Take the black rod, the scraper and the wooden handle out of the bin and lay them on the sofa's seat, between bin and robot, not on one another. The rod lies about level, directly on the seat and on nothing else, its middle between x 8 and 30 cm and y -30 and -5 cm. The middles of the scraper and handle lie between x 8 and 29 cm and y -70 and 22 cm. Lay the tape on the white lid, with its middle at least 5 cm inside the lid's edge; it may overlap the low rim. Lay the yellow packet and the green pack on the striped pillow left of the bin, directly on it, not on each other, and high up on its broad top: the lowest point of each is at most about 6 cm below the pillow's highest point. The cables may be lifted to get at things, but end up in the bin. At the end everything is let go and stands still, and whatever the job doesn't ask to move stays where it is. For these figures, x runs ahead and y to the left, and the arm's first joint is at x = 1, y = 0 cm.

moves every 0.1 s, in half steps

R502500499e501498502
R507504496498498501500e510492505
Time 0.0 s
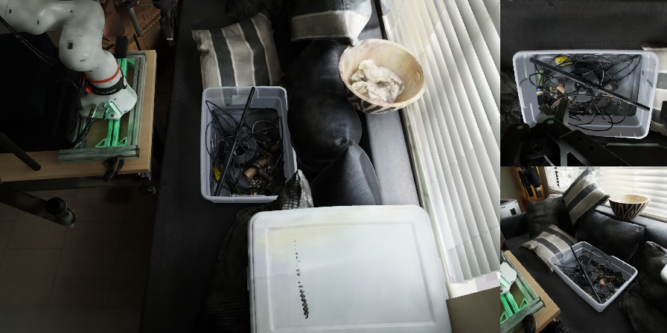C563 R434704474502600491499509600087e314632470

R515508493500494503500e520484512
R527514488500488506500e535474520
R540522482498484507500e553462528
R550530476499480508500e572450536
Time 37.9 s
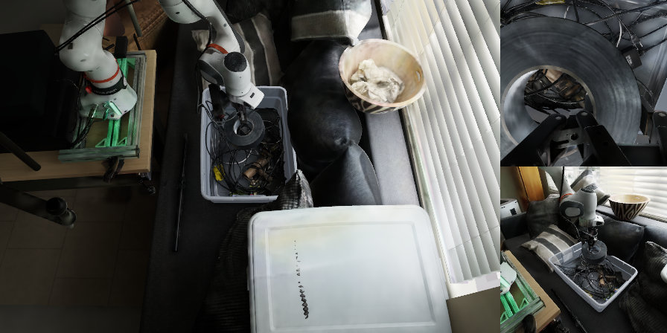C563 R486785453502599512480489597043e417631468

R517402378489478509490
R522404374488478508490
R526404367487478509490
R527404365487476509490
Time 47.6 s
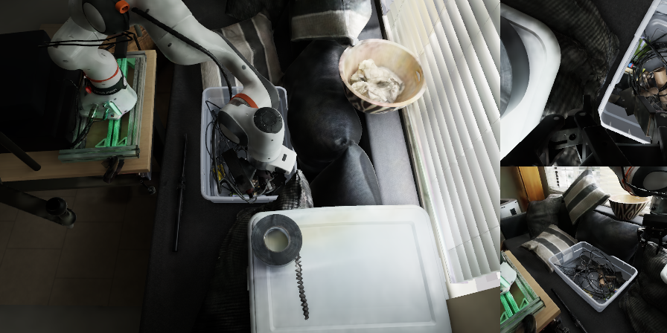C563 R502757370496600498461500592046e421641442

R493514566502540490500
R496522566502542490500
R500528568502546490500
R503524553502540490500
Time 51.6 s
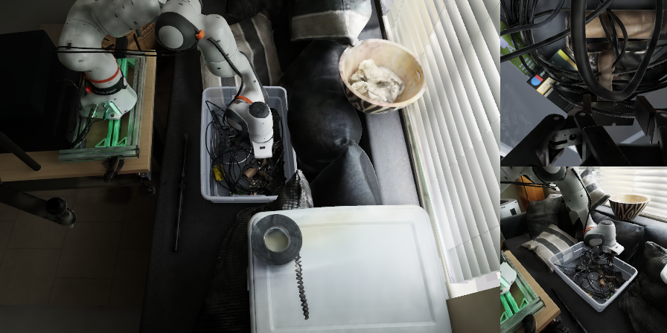C563 R510828422508599490567502574046e445675464

R524522482502506496500
R523520483502506496500
R523520483502506496500
R522518486500504497500
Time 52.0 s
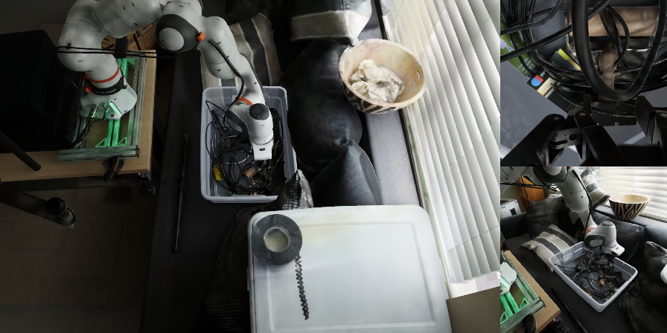C563 R510829421509599490569501572046e445677464

R523512491
R520504496
R514496498
R507492499
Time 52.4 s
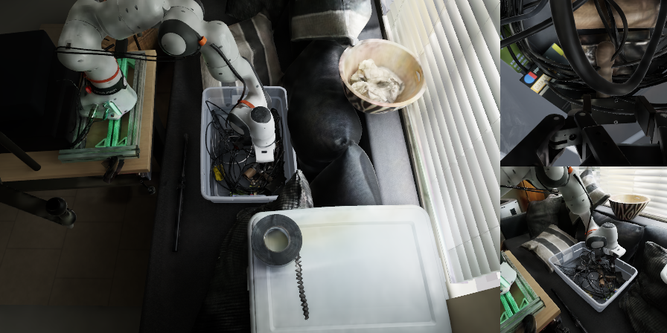C563 R513832420510599490570500572046e446680463

R502490499
R496492498
R493494498
R493494501
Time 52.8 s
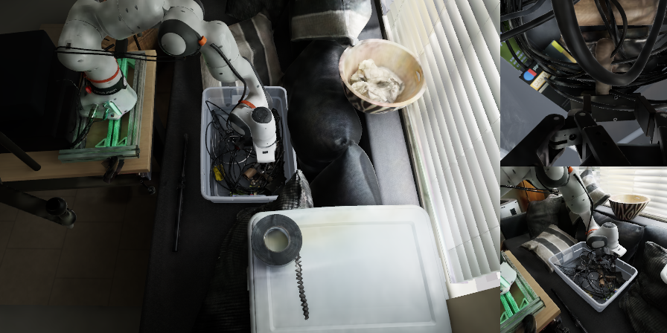C563 R513831419510599490569500572046e446680463

R494494502
R495494504
R495494504
R495496504
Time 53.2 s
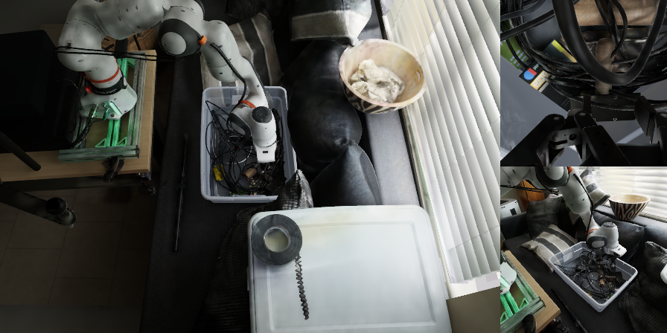C563 R513831419510599490569500572046e446680464

R494496502
R493496501
R493496501
R493496501
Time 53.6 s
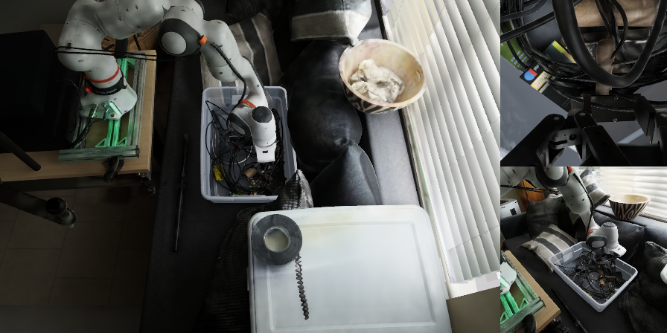C563 R513831419510599490569501572046e446680464

R496496501
R498496501
R500496503
hold
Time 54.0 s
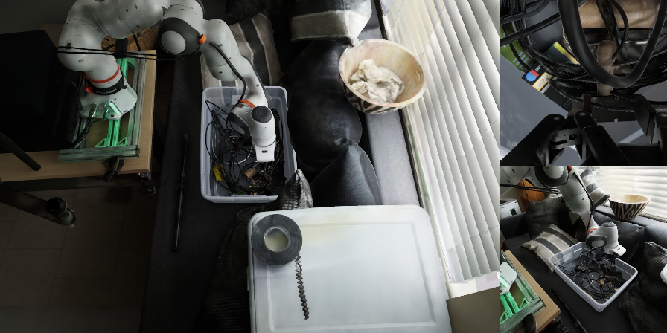C563 R512830420510599490569501572046e446679464

hold
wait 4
R503532497
R505558493
R506580492
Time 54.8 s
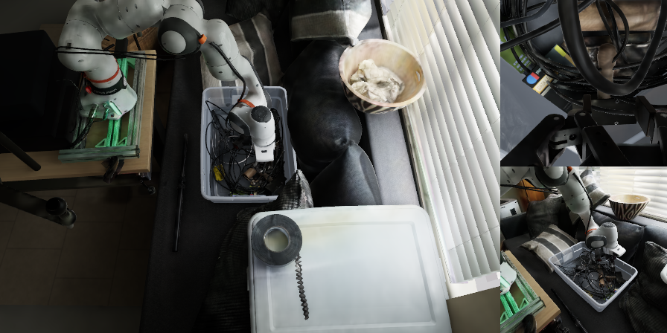C563 R511832420509599490569501572046e446680464

R511582491
R521582488
R528576484499502493500
R531568484499502493500
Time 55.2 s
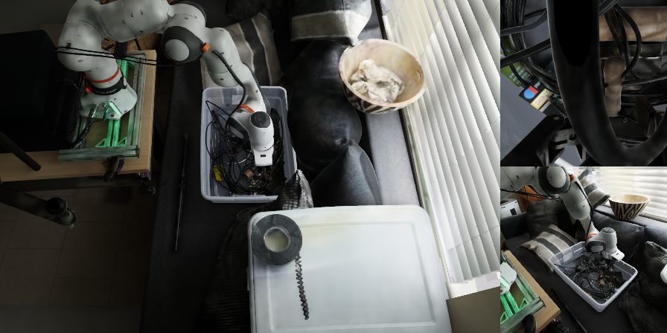C563 R510840420507599490569502573046e447687463

R532560486499502493500
R531554487499502493500
R528548489500504494500
R526546491500504494500
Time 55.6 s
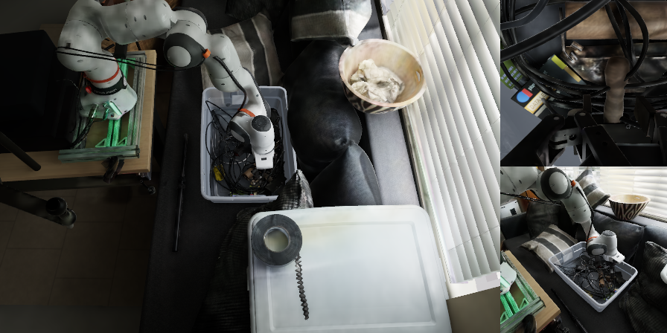C563 R511844419508599490568502573046e447692463

R523544491500504494500
R523544491500504494500
R522544492500504494500
R520538493500504494500
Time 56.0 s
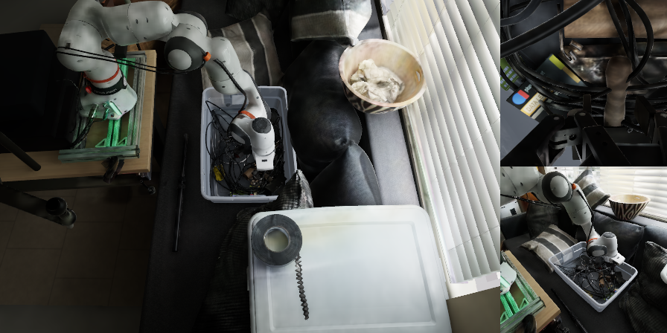C563 R512847419508599490568502573046e447694462

R520534493500504494500
R519528494500504494500
R519526494500504494500
R519526494500504494500
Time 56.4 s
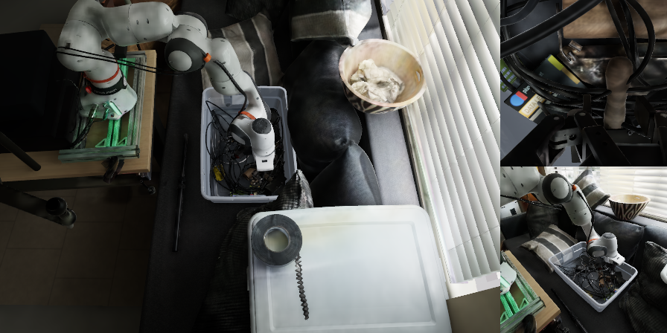C563 R512848419508599490568502573046e447696462

R519524494500506494500
R518522493500504494500
R518516493
R516508494
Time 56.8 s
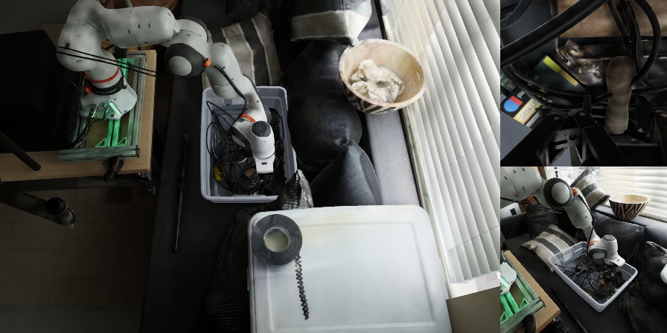C563 R513851418510599490569500572046e447699461

R512500498
R507494502
R503492503
R498494501
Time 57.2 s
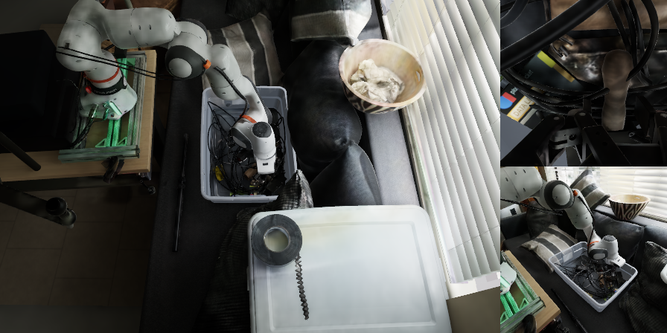C563 R515851418511599490570499572046e447700460

R496494501
R496494501
R496494501
R496494501
R496494501
R496494501
R496494501
R496494501
R496494501500500503460
R494496502500500503460
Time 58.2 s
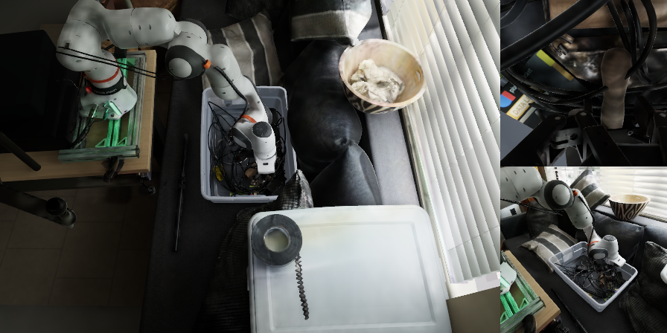C563 R515851418511599490570499572037e447700460

R494496502500500503460
R493498501500500503472
R493498501500500503478
R494500500500500503478
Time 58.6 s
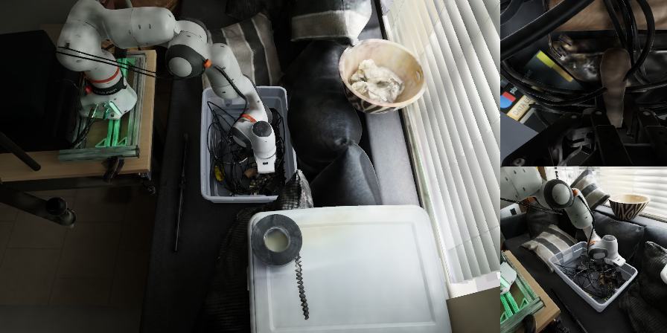C563 R514851418511599490569500572022e447700461

R496500498500500503478
hold
hold
hold
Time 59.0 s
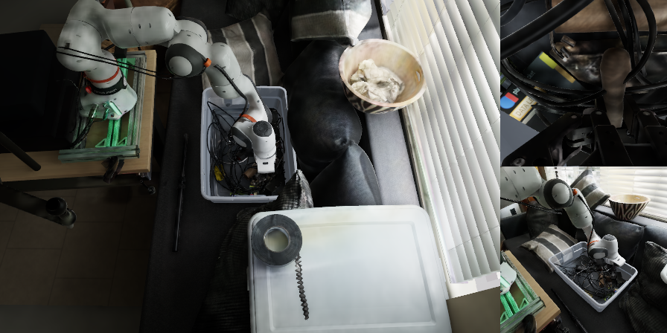C563 R514851418510599490570500572022e447699461

hold
R481464518
R461428538
R451386541
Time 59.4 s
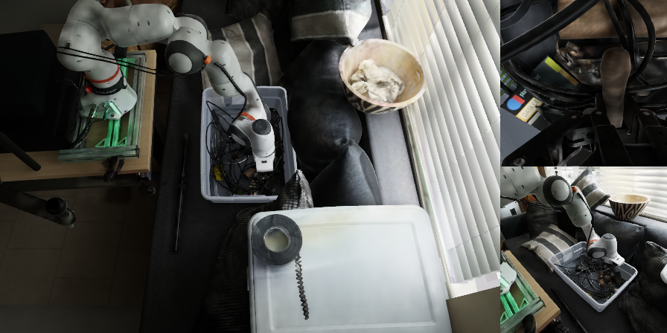C563 R512847419509599489570502572022e447694462

R450356543
R452338533
R459330517
R463330500
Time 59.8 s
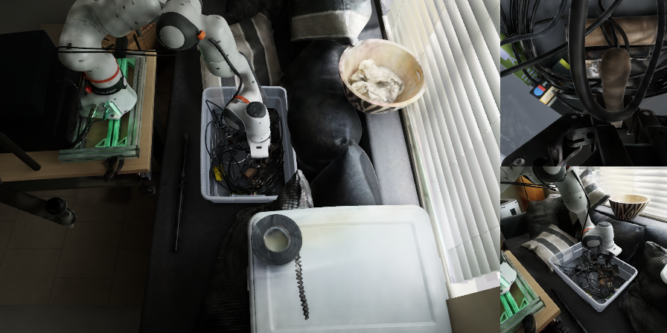C563 R506826423509599489570502571022e444673466

R465334490
R474384494
R483430501
R495472507
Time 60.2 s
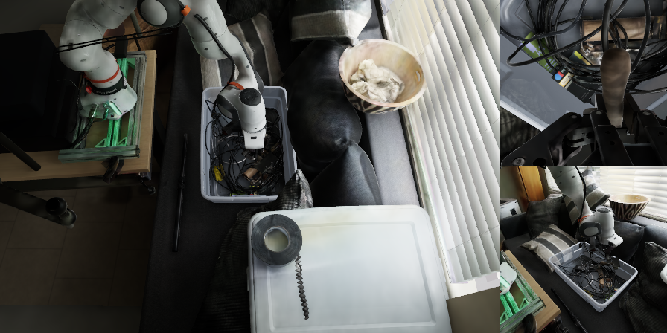C563 R502809422508599490571501570022e438657467

R503496503500494497490
R510504499499494496490
R516502497499494496490
R519502497498496494490
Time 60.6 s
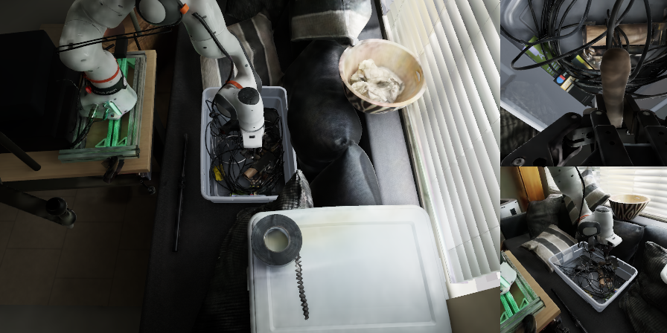C563 R500808422508599491570501572022e438656467

R519502497
R517502499
R514504498
R512504498
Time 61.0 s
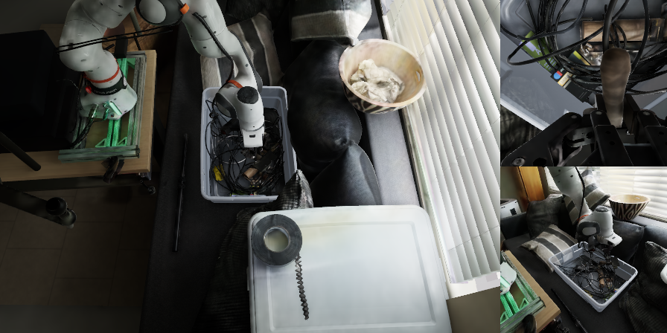C563 R502808422510599490569500572022e438656467

R507506496
R505506496
R503506497
R502506496
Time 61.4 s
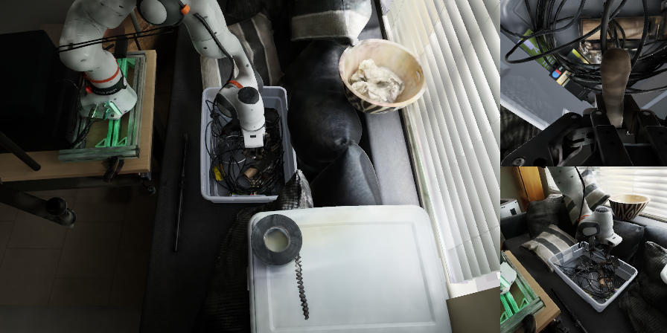C563 R503809422510599490569500572022e438657467

R502502499
hold
hold
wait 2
R476500478
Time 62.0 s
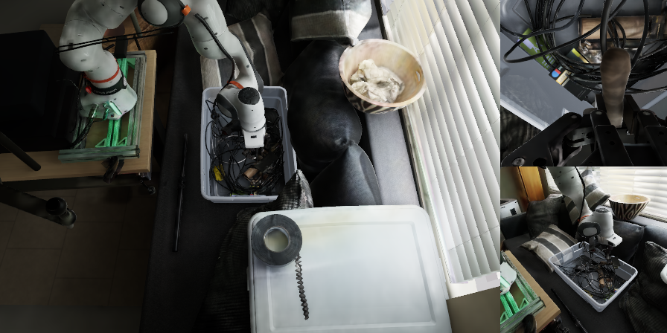C563 R503809422510599490569500572022e438657467

R455500457
R435502439
R436500449
R431498453
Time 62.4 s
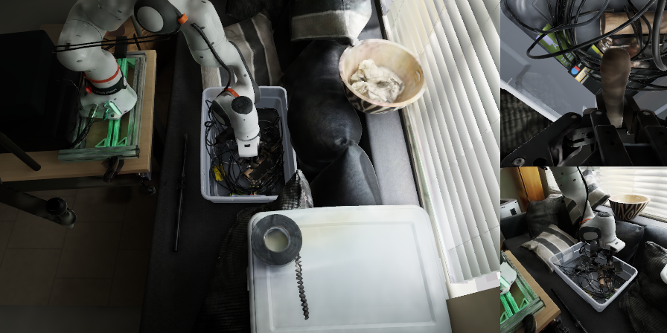C563 R497811412510599489570501572022e438657460

R430494457
R424490457
R436486471
R434482469
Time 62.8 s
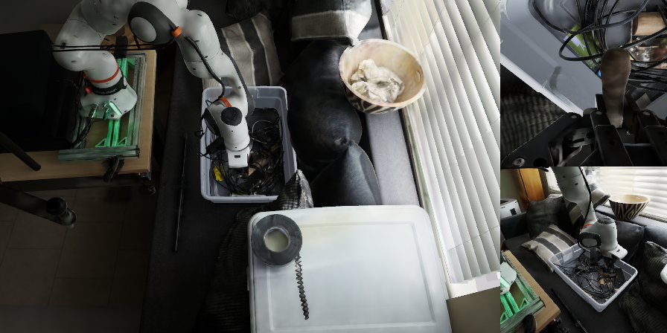C563 R488813403510599488570501571022e436657452

R432478466
R427478460
R437478472
R436480468
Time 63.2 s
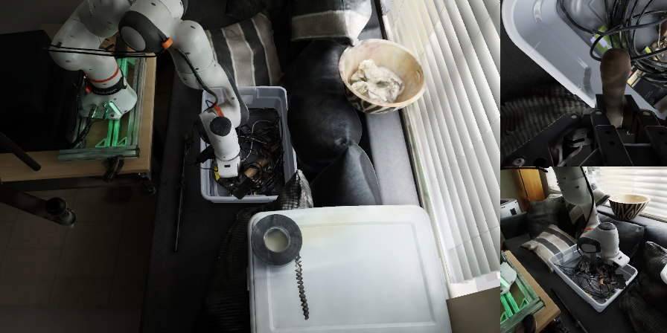C563 R480813394510599488570501571022e433657444

R436482465
R431484459504496499490
R444482471
R443486467502496499490
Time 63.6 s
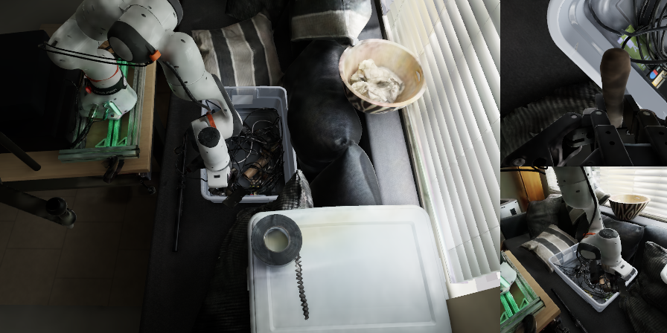C563 R472814385510599489570501571022e429657435

R445488463500494497490
R441492455500492497490
R450494469502492499490
R451500461502492499490
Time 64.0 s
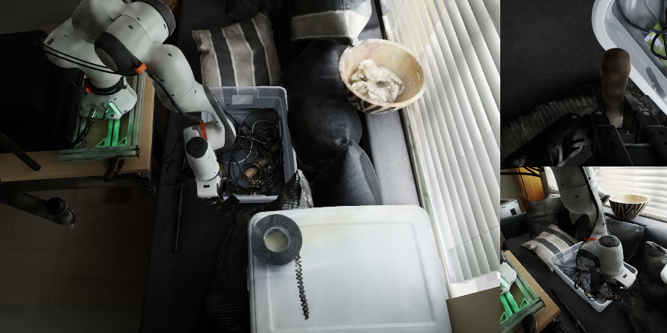C563 R464815377512599489569500572022e424657427

R452506456499490498490
R453512448499490498490
R465514462499492498490
R467520455500490497490
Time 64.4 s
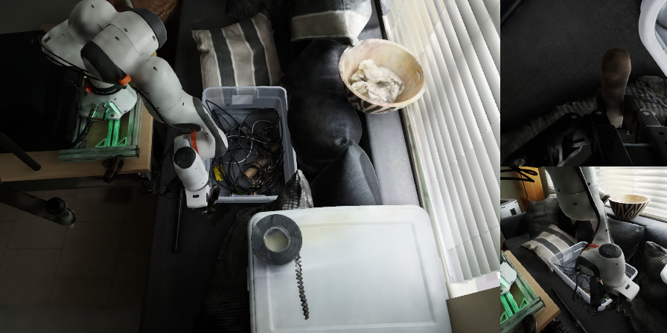C563 R456816368513598488567500574022e418658419

R473524447499488496490
R471530435498488494490
R479526447498490494490
R476528444498490494490
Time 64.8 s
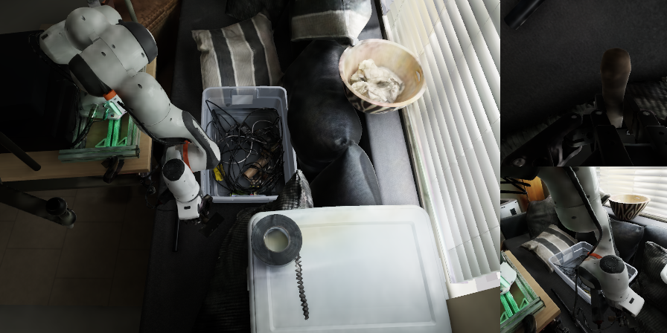C563 R450819359515598487565500576022e411661411

R476530441498490494490
R474530433498488494490
R483524446497490497490
R482526445499490496490
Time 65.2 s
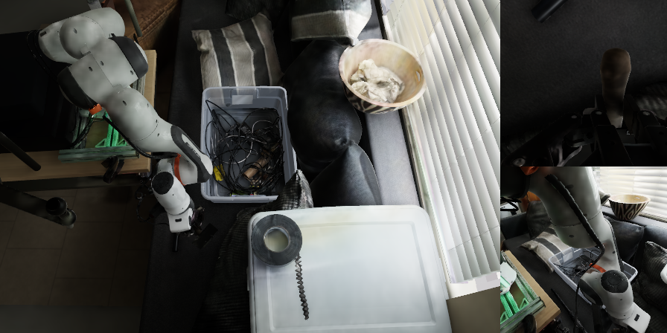C563 R444822349517598486562500578022e405666404

R482528442499488496490
R480530436499488493490
R484526450500490494490
R480530446500490494490
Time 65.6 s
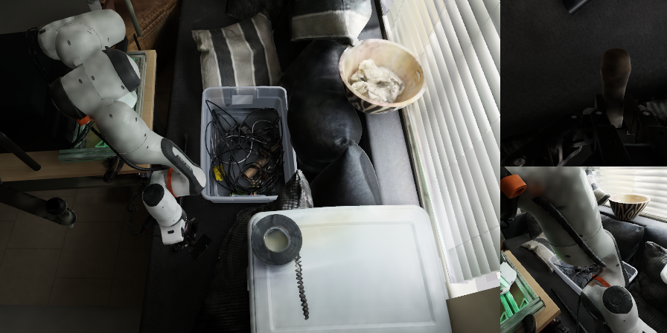C563 R439825339519597484560501580022e399671399

R480530443502488496490
R480532436500486494490
R488526449503488495490
R486534446502490493490
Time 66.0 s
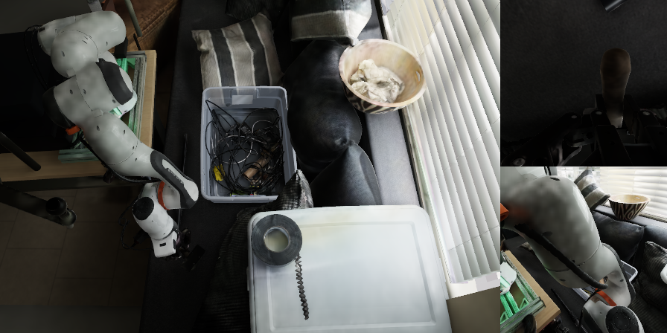C563 R433829329521596484557501582022e393676395

R485542445500490494490
R484548438500488494490
R491542452502490496490
R498556457502492496490
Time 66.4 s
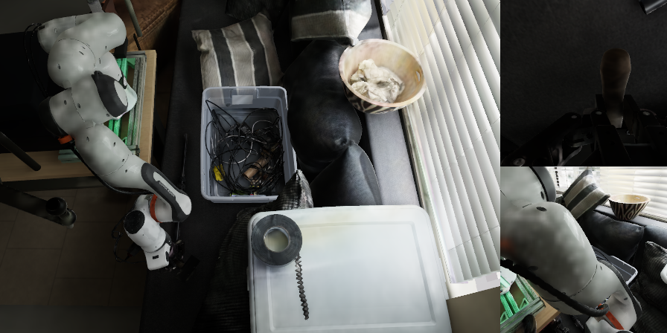C563 R428834320523596483555501583022e388684392

R503568463502492496490
R508576467502492496490
R509572471502492496490
R512566477502494496490
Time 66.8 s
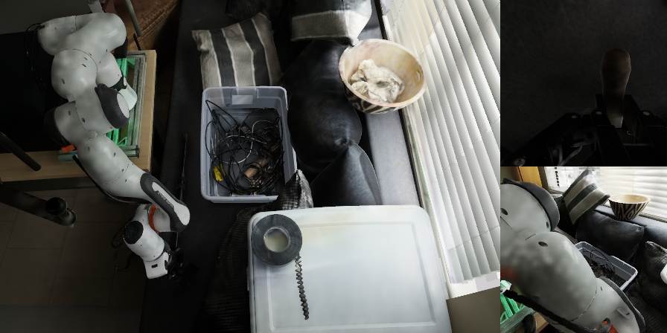C563 R427843316524596483554501584022e387694391

R513556481503494497490
R515546487503494497490
R515538490502494499490
R515532493502494499490
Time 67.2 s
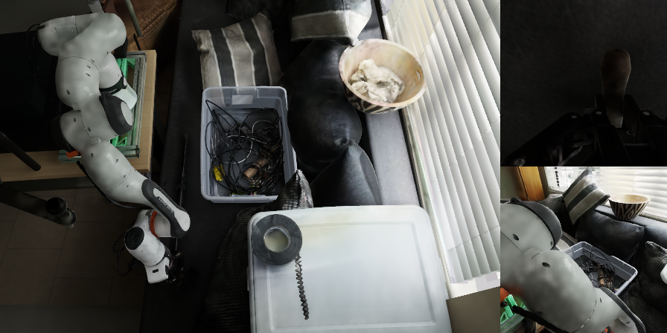C563 R427850313525595483554501584022e387702391

R515528496502494499490
R514526498503494500490
R514526501503494500490
R515526503503494500490
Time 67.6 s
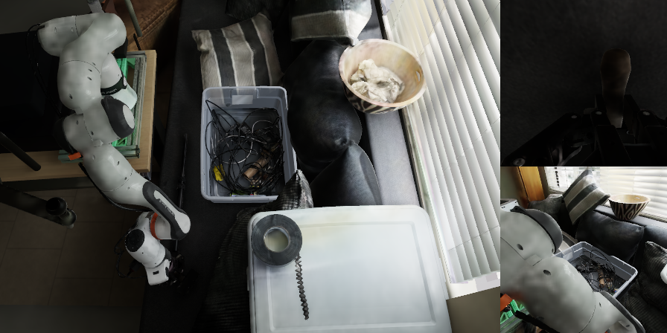C563 R426853312525595483555501584022e386706392

R515522505503492500490
R515516505503492500490
R515510505503494500490
R515506505503494500490
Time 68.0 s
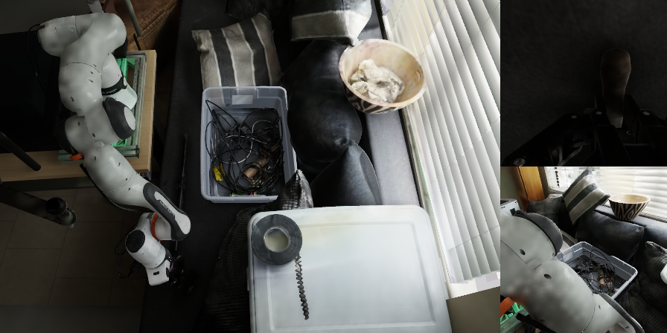C563 R426855312525595483554501584022e386708392

R515504505503494500490
R514504504
R510504502
R504504502
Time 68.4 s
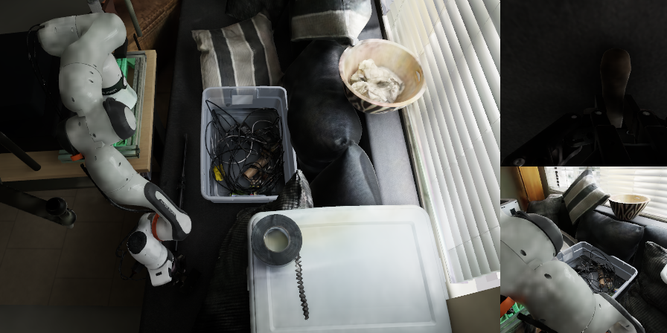C563 R428855313525596485551500586022e387709392

hold
hold
hold
hold
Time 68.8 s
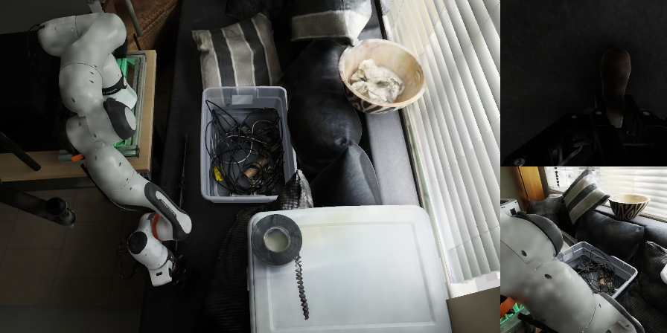C563 R428855313525596485552500586022e387709392

R498500501500500500524
R498500501500500500524
R498500501500500500524
R498500501500500500515
